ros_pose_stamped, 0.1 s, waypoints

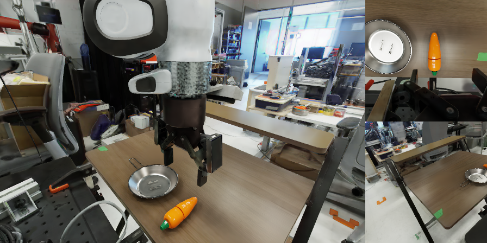R 474 -108 123, 0 -2 -100, 10 -99 2, 89. Camera 276 -330 356, 60 70 -37, 76 -65 1
pose: {position: {x: 0.4739, y: -0.1084, z: 0.1234}, orientation: {x: 0.999, y: 0.052, z: 0.001, w: 0.011}}
gripper: {position: 0.0894}

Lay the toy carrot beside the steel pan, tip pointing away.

pose: {position: {x: 0.4721, y: -0.1023, z: 0.1316}, orientation: {x: 0.999, y: 0.051, z: -0.001, w: -0.001}}
